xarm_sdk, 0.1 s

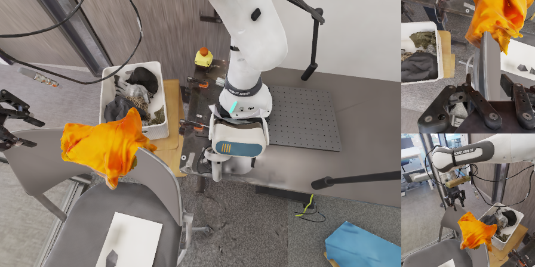R 509 371 506, -44 -1 -90, -23 97 10, 55. Camera 72 482 935, 7 -39 -92, -99 -17 0
arm.set_servo_cartesian([508.7, 370.5, 505.9, 173.8, -25.1, -163.9])
arm.set_gripper_position(534)

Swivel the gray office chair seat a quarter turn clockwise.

arm.set_servo_cartesian([508.7, 369.1, 501.7, 174.1, -24.2, -164.5])
arm.set_gripper_position(143)
